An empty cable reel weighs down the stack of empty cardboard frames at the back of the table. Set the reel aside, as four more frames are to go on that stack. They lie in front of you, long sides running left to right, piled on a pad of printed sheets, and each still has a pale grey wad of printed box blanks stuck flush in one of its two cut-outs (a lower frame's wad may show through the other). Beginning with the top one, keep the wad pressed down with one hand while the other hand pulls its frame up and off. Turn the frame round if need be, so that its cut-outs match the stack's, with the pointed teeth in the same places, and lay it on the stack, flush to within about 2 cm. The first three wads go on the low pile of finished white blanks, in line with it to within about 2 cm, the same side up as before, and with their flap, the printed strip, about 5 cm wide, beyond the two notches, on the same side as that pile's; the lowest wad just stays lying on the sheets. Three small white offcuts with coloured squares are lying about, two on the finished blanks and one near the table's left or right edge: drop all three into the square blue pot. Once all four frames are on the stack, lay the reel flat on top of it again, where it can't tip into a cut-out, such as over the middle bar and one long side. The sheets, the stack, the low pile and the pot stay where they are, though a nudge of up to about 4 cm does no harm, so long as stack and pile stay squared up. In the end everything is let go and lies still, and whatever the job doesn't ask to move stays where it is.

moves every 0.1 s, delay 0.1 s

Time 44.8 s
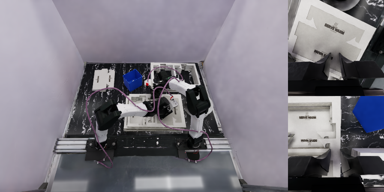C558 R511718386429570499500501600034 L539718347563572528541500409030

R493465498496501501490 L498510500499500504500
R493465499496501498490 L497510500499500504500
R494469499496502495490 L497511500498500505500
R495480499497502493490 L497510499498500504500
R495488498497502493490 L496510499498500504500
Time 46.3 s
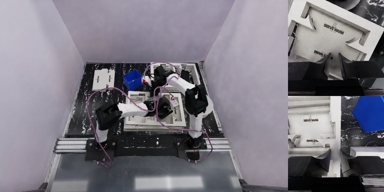C558 R510711386436576497501506600034 L539719347563573528541500409030

R500494501 L496509499499500503500
R500494501 L496508499499500503500
R500494501 L496509499499500503500
R500495501 L496508499499500503500
R500497501 L496508498499500503500
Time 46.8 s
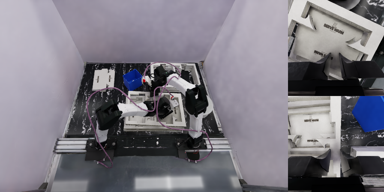C558 R510710386435576497502506600034 L539719347563573528541500409030

L496509498499500503500
L496508499499500503500
R500502500 L496509499499500503500
R500502500 L496509498499500503500
R500502500 L496509498499500503500
R500502500 L496508499499500503500
R500502500 L496508499499500503500
R500502500 L496508499499500503500
L496509499499500503500
L496508498499500503500
L492492497499500502500
L489476496500500500500
L479449492501499499500
L470423488502499498500
R501496500499499498490 L460401489503498496500
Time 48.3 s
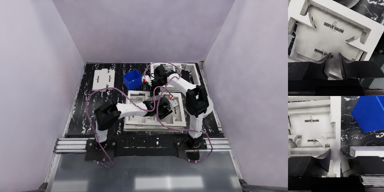C558 R510709386435576497502505600034 L536716346561574527541500409030

R501491500499499496490 L459386493505496491500
R509472504499505495490 L453390499505494491500
R517459506498512494490 L445403501503492494500
R528457509498523497490 L439417505502489497500
R536456510497532500490 L436424506501488499500
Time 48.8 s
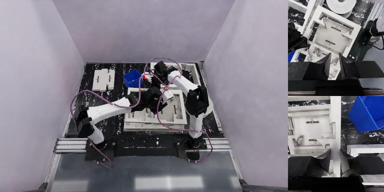C558 R510701388437577501504502600034 L523681343566568532543501410030

R541464511498540502490 L437427504501489499500
R539473512499543504490 L438427503501489499500
R532486514500544505490 L448442502500491500500
R526493518502544506490 L457458500499492501500
R525494524504545506490 L470479497499495502500
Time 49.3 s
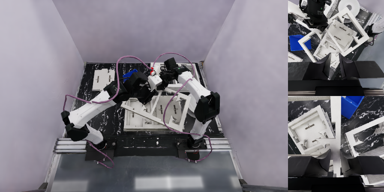C558 R524690388442578524543505590034 L506656346564566539552500415030

R526491528506546506490 L479490497499496501500
R526488530507547507490 L486492498
R526486531508547508490 L490489501501497498500
R527488530507547508490 L491488502502497497500
R528488531508547508490 L492487502502497497500
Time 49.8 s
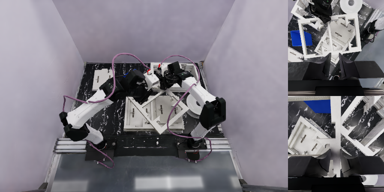C558 R533691391458578547580506560034 L502656345560570538554500416030

R528487531508548508490 L493486502503498496500
R529487530510548508490 L495486501503498496500
R529485529510548508490 L496488500503499497500
R529485529511548508490 L498492500502499498500
R529484528511548508490 L500498501
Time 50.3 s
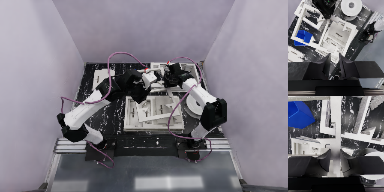C558 R542692396485578561599507515034 L500652345561568540555500416030

R529484528510548507490 L501503501
R529485528509548507490 L502504501
R529485530509548506490 L502504501
R529489529509549506490 L502504501
R532492527508549505490 L502504501
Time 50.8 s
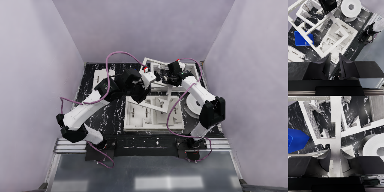C558 R550690399513577563594511467034 L500651345562567541555501417030

R534493526508550505490 L502503501
R535492525509550505490 L502503501
R536493524510550504490 L502503501
R536494522510549503490 L502503500
R537496521510549502490 L501502500
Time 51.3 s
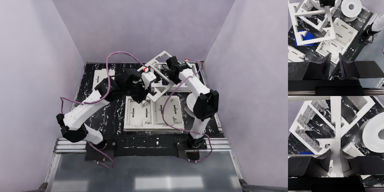C558 R558690404537579548566515426034 L500652345561567541555501417030

R538497521510549502490
R538499519510548500490
R539501518510547499490
R535514514506539496490
R532527511502530494490
